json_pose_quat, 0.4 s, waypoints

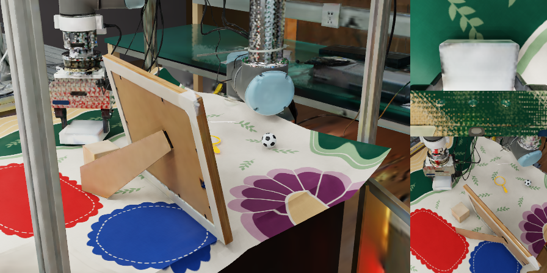R 437 -138 25, 0 -1 -100, -64 77 -1, 93. Camera 1105 955 477, -66 -67 -35, -71 70 0
{"arm": {"position": [0.437, -0.138, 0.025], "rotation": [0.000, -0.338, 0.941, -0.003], "gripper": 0.093}}

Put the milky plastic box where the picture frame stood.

{"arm": {"position": [0.437, -0.138, 0.021], "rotation": [0.000, -0.340, 0.940, -0.003], "gripper": 0.053}}
